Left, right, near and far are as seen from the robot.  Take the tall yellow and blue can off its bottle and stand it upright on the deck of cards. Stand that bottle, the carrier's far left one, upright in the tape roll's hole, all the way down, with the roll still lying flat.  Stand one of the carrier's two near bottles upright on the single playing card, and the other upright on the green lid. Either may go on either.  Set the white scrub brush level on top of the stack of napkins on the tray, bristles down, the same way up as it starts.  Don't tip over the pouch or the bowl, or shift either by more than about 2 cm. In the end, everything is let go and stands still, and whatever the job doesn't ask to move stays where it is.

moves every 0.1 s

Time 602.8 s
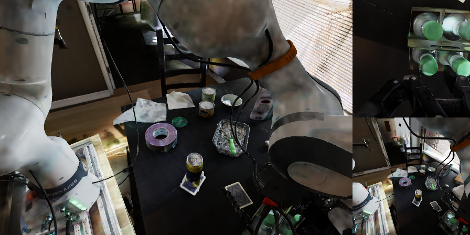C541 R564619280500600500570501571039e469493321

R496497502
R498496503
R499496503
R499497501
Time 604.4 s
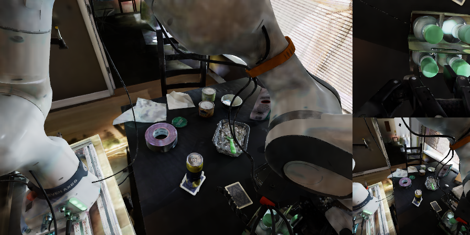C541 R563618281500600501570499571039e468492320

R501514499499502501500
R502515499
R503515499500503500500
R504514499500504499500
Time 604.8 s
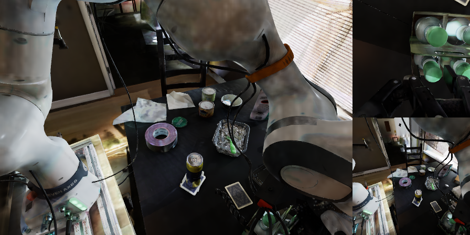C541 R562621281499600500571500571039e469494320

R504514499500504499500
R504512500500504499500
R503509501
R503506501
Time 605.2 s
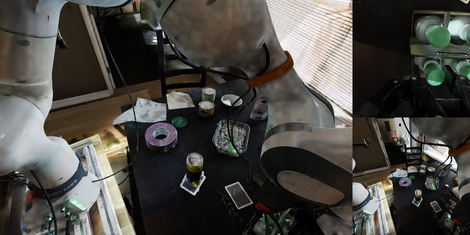C541 R562624281500600500572500570039e470495320

R503504501
R503503501
R503503501
R502503500
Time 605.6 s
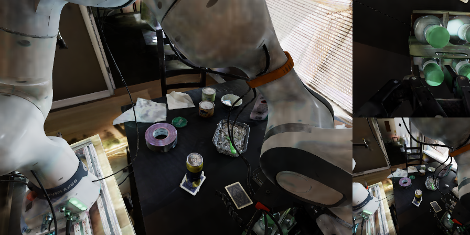C541 R562624281500600501572499569039e471495320

R502502500
R502501500
hold
hold
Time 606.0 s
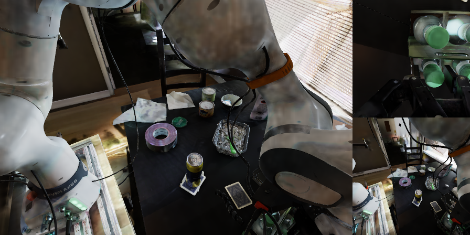C541 R563625281500600501573499568039e471495321

hold
hold
hold
hold
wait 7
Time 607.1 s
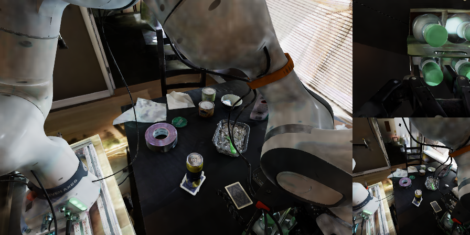C541 R563625281501600500573499568039e471495321

R499500500500499501461
R499500500500499501461
R499500500500499501465
R498500500500499501474
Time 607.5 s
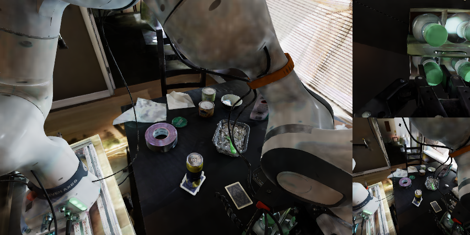C541 R563625281501600500573499568026e471495321

R498484500500499501474
R498468500500499501474
R498452500
R497438500
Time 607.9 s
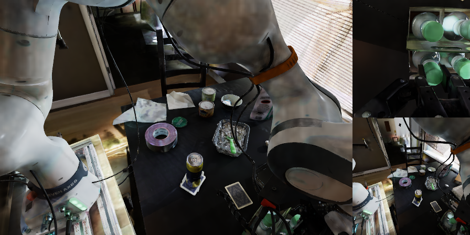C541 R564619280500600500573500569026e469494320

R495432501
R494431503
R493433503
R492435503
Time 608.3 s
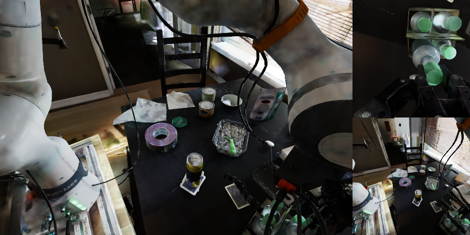C541 R565601280500600501572499569026e462488319

R492437503
R492438502
R491441512
R489443521
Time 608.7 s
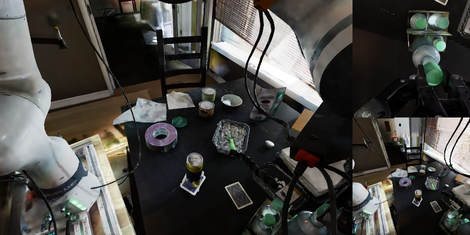C541 R564585281500600501573499569026e456483317

R485459534
R483473544
R481486546
R478497548500499500490
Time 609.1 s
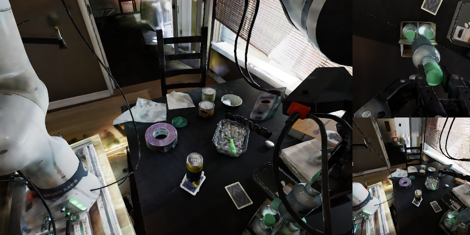C541 R563577293500600500573500569026e450480318

R476503548
R476505548500498499490
R481503536
R483507535500498497490
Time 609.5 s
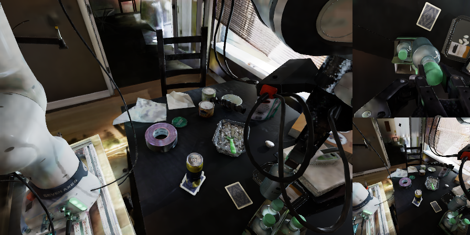C541 R558579306497600500571502570026e446479319

R484511536500499497490
R484514539500499497490
R484522539500499497490
R485528536499499497490
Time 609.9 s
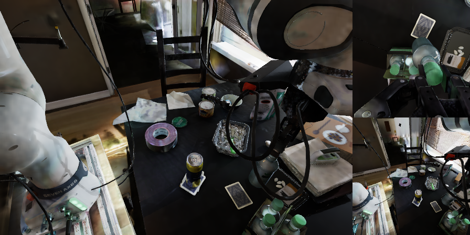C541 R555585316497600501571501571026e444478321

R487528529499499497490
R489534521499499497490
R492539515500499497490
R495535510500500497490
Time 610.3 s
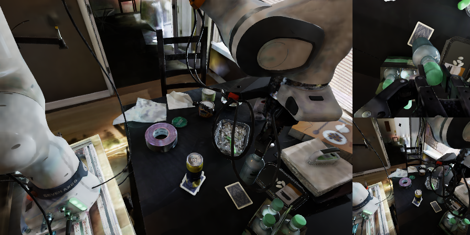C541 R553594322498600500570502572026e445478322

R497538507
R499541506
R500533505501500497490
R500534504
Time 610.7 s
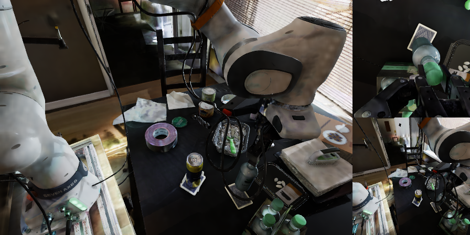C541 R552607323498600499571502570026e450481326

R500532503501499497490
R500531503502498497490
R500522502502498497490
R500519501502498498490
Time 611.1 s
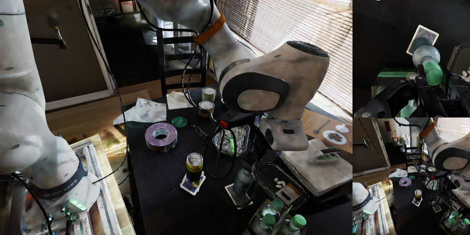C541 R552615324498600499571502570026e454484328

R501515501502498497490
R501513501502498497490
R501512501501498497490
R500510501501498497490
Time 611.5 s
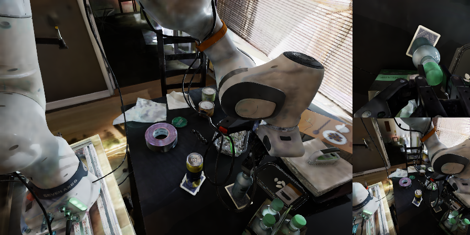C541 R552620324498600499571502570026e457486329

R500509501501498497490
R500509501502498497490
R500509501502498497490
R499507500502498498490
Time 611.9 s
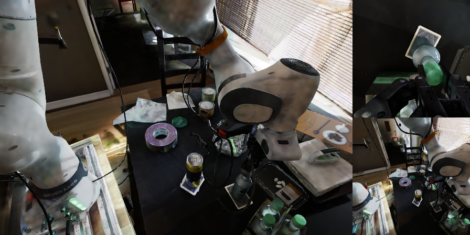C541 R552623324498600499571502570026e459487330

R499504500501498498490
R500501501501498497490
R501498501501498497490
R501498501501498497490
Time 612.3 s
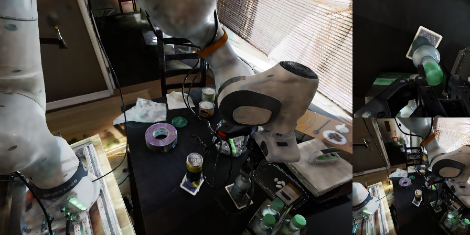C541 R552624324498600499571502570026e460487330

R500498501501498497490
R499499501502498498490
R497499501
R497498501
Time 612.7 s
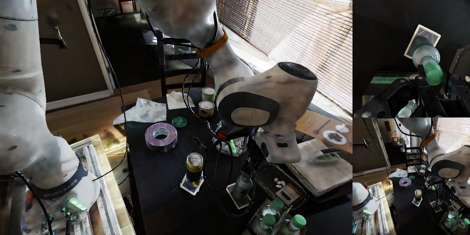C541 R552625324500600500570500571026e459487330

R497498501
R497498502
R498498501
R499498501
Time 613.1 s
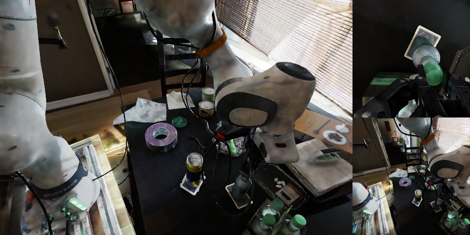C541 R552625324500600500570500572026e459487330

R500498500
R500498499
hold
hold
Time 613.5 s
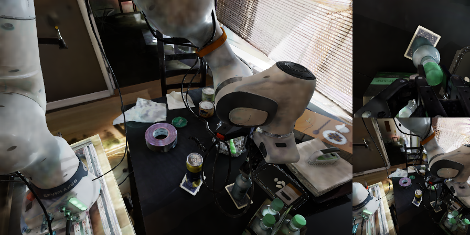C541 R552624324500600501570499572026e459487329

hold
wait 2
R500500500499500500515
R500500500499500500515
R500486500499500500515
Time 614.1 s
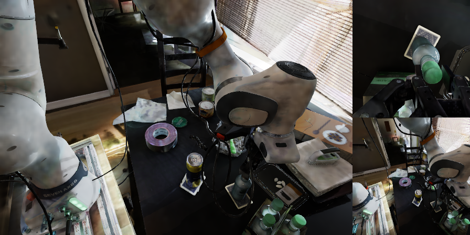C541 R552624324500600501570499572037e458486329

R500472500499500500507
R499462491
R497457482
R497465467498503502500
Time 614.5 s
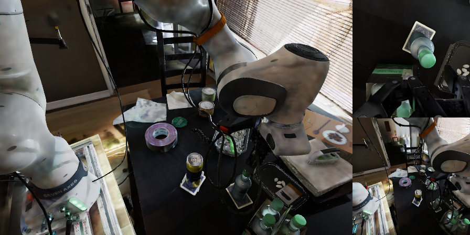C541 R553613322502600502569497572041e454483326

R497476458498504503500
R497488458498503503500
R499496454498502503500
R500499452497501503500
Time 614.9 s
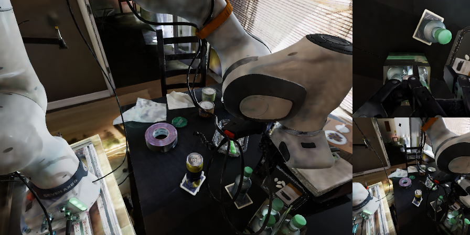C541 R553608312503600503571496570041e451481322

R501500454497501503500
R503504455498501503500
R504508459498501503500
R505511464498501503500
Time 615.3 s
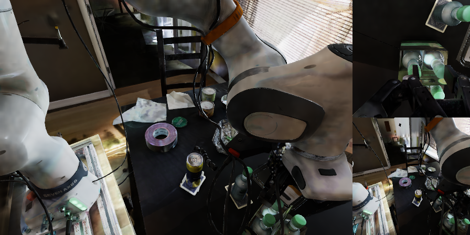C541 R552608298503600502573497569041e451481319

R506513472498501504500
R507517481498500503500
R508519488499500503500
R508520492499500503500
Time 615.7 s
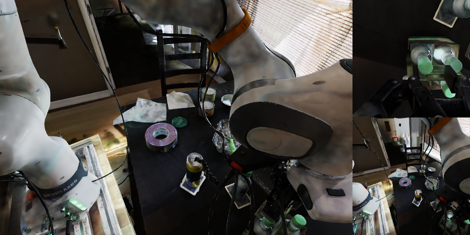C541 R552610293502600502573498568041e454482319

R508520493
R509519493
R509518494
R510517494
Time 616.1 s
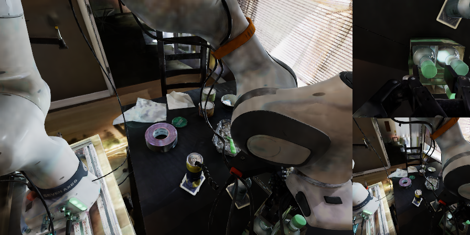C541 R551613292500600502573499568041e456484319

R510517494
R511514494
R511512494
R511509495
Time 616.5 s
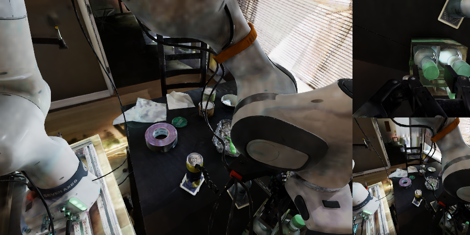C541 R552616291500600502573499568041e457485319

R510508496
R510508496
R510508496
R508508496
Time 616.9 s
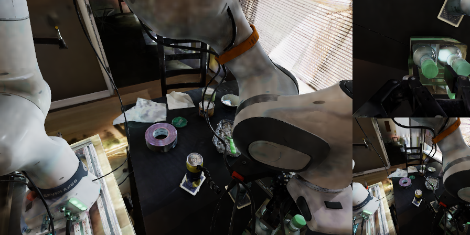C541 R553616291500600501573499568041e459485320

R506506497
R504504498
hold
hold
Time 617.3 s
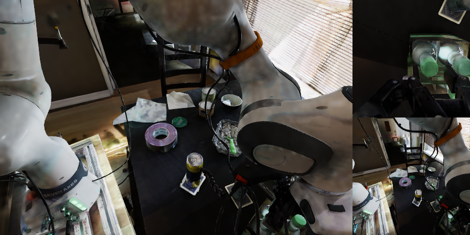C541 R554618290500600500573500568041e461487320

R499497501
R498497501
R498498501
R497498501
R497498501
R497498501
R497498501
R497498501
R497498501
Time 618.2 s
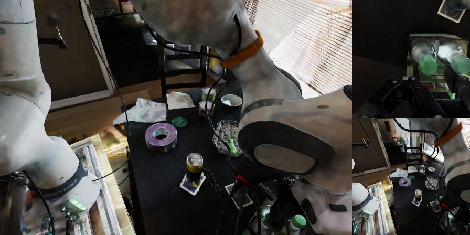C541 R555618290500600500573500568041e461487320

R497499501
R496500501
R497500501
R498506500
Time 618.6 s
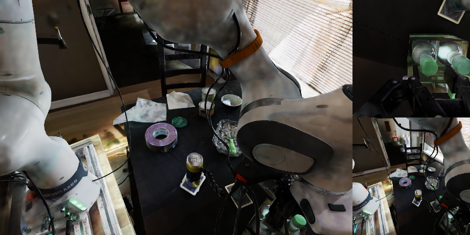C541 R554618290500600501573500568041e460487320

R499510500
R500513500
R502514499
R505515498
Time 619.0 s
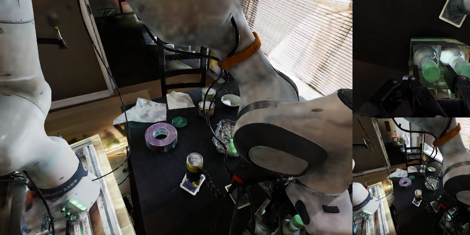C541 R553619291499600502573500568041e461487320

R506516497
R507517496
R507516496
R507514496
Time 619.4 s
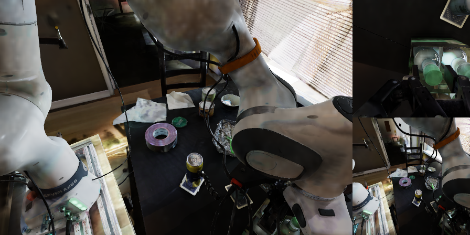C541 R553622291499600502573500568041e462488320

R507511497
R507508497
R507507497
R507506497
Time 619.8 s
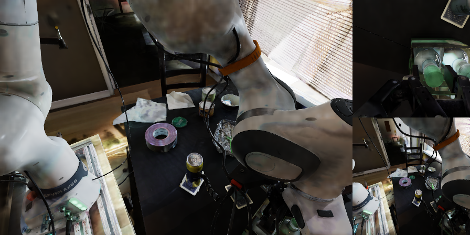C541 R552623291499600502573500568041e462488320

R507506497
R506506497
R505505498
R505503498
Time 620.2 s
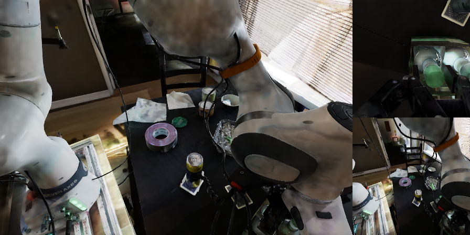C541 R553624290500600501573500568041e463489320

R504501499
R503499500
R501498500
hold
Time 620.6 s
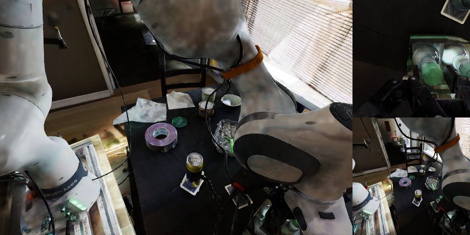C541 R555625290500600500573500568041e464489321

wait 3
R498499501
R498499501
hold
R498499501
R498499501
R498499501500500500460
R498499501500500500460
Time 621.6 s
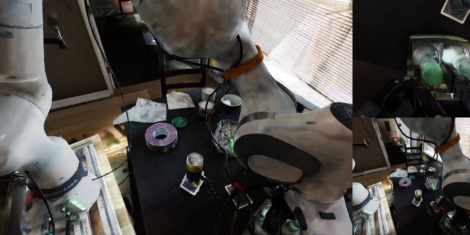C541 R555625290500600500573500568032e464489321

R498499501500500500463
R498499501500500500473
R498483501500500500474
R498466501500500500474
R498450501500500500474
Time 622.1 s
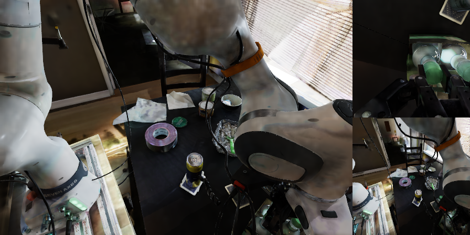C541 R555622290500600501572499569026e462488320

R499438499
R499433499
R499433499
R498436499
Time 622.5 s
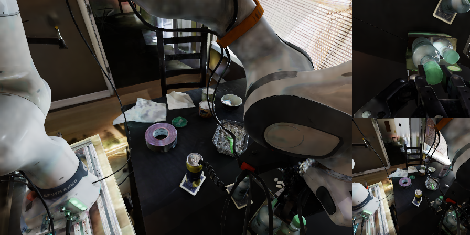C541 R555604291501600502572498570026e453482318

R499438498498502501490
R499439498498502501490
R500439497497503501490
R496443508497503500490
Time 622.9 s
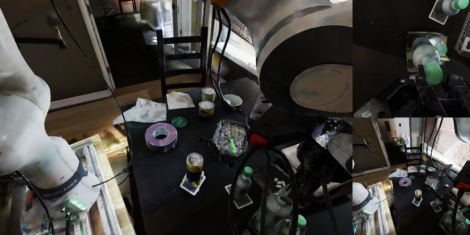C541 R554589291500600503571498570026e446479315

R492447519497503500490
R487463532497503500490
R483477539497503500490
R481489542497502500490
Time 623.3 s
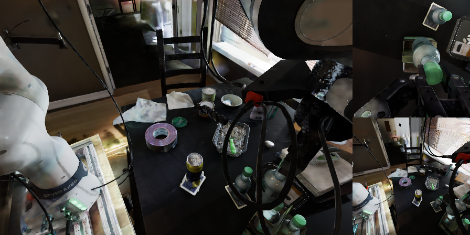C541 R551576300500600503572498570026e437475314

R478499543497502501490
R478503543498503500490
R478505542498503500490
R484503531498503499490
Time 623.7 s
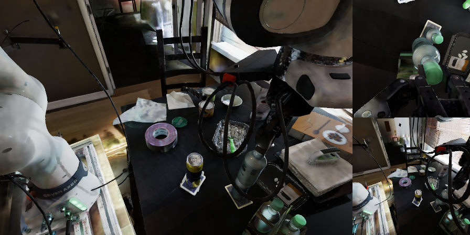C541 R545578314498600502571500570026e432474314

R485503531498503498490
R486503532497503497490
R485505537497503496490
R489504531498502496490
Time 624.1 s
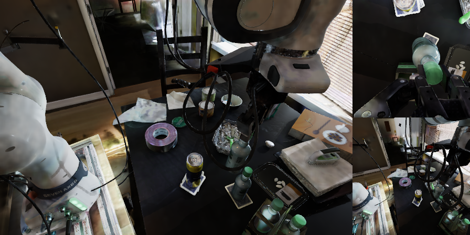C541 R539580324496600502572501570026e429473314

R489504533498502496490
R488504534498503496490
R487505538498503496490
R490504531498503496490
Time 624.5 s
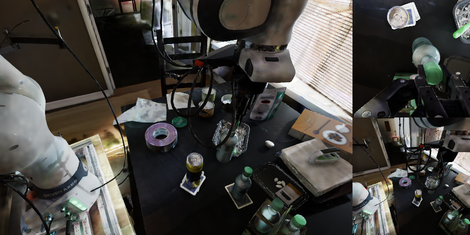C541 R534582336496600502571502570026e427473315

R490505533498502496490
R490505534499503496490
R488506538499503496490
R491504532499503496490
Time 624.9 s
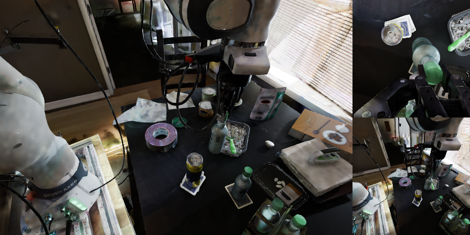C541 R530584346496600501571502570026e425473315

R490504534499503496490
R489505536499503496490
R488506540500503496490
R491505533500503496490
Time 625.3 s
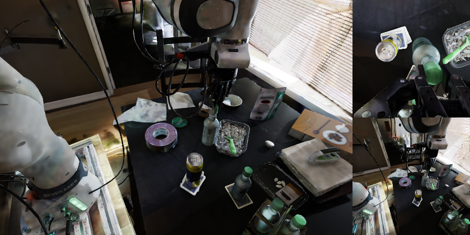C541 R525586357497600500571502570026e425473317

R490505535500503496490
R490505537500503496490
R488506542500503497490
R491505535501503497490
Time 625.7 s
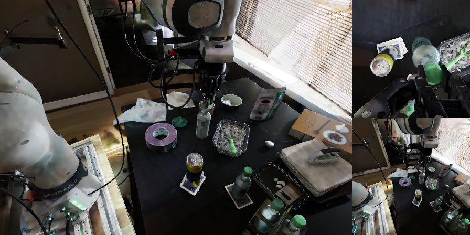C541 R521587366497600499571502570026e424473318

R491507537501503497490
R492509540501504497490
R490510545501504497490
R493510539501504498490
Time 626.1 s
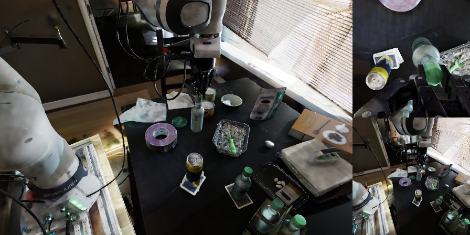C541 R515589377499600499571502571026e424473320

R492510541502503498490
R493510543502503498490
R492510547502504498490
R495508541501504498490
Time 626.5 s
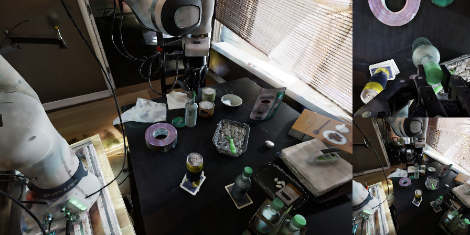C541 R510592388499600499571501571026e425473323

R495508543501504499490
R495508546501504499490
R494509551502504499490
R496508544502503499490
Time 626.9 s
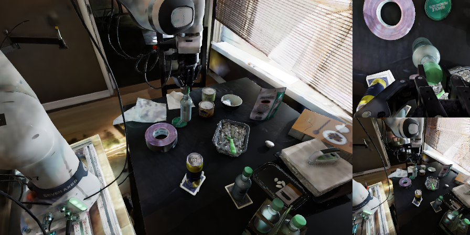C541 R505594398499600499571502571026e427474327

R496511545502503499490
R495514546502504499490
R494516550502504498490
R497513541501504499490
